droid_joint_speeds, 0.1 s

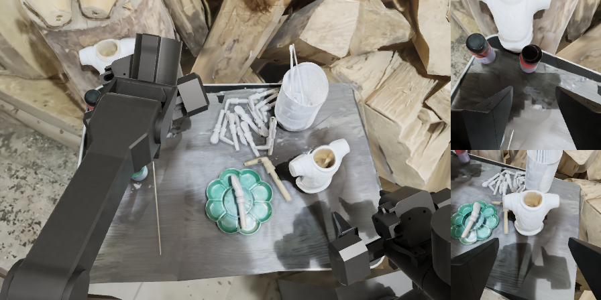R joints 13 26 35 -54 2 2, 183 -196 146, 70 12 -71, 17 -99 0, 76. L joints -24 108 84 -38 -17 -30, 440 88 104, 53 9 -84, 17 -99 1, 46. Camera 148 27 671, 31 -9 -95, -24 -97 1

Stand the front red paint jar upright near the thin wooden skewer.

[0.00, 0.00, 0.00, 0.00, 0.00, 0.00, 0.11, 0.00, 0.04, -0.09, 0.12, 0.00, 0.01, 0.45]
